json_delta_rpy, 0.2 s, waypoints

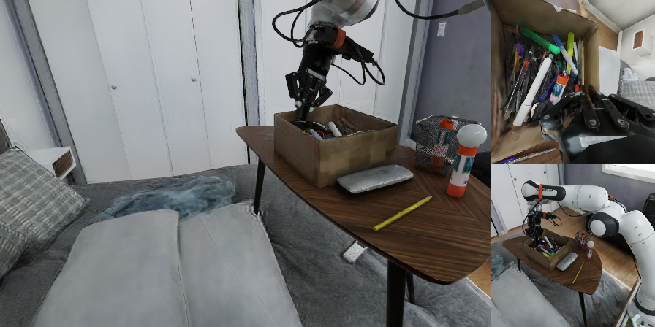R 663 135 117, -34 44 -83, 1 89 46, 14. Camera 35 478 319, 87 -26 -42, -31 -95 -5

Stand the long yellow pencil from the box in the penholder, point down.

{"arm": {"position": {"x": 0.8, "y": 11.4, "z": -22.7}, "rotation": {"roll": -0.1, "pitch": 0.2, "yaw": -0.3}}}
